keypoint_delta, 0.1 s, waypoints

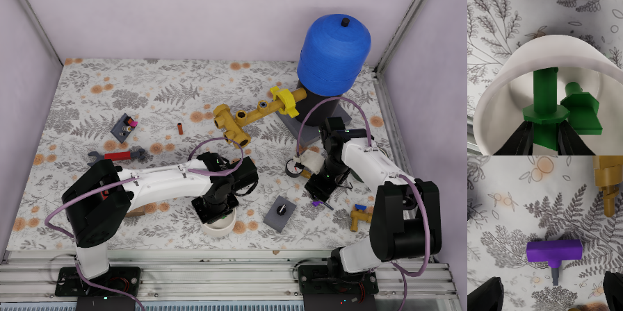R 281 887 400, 1 100 -1, 66 0 75, 66. L -14 892 321, 0 100 -1, 87 1 49, 18. Camera 956, 3 87 49, 100 -4 0

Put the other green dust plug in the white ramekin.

R499500500499500495505500502 L500505503484501490515501508
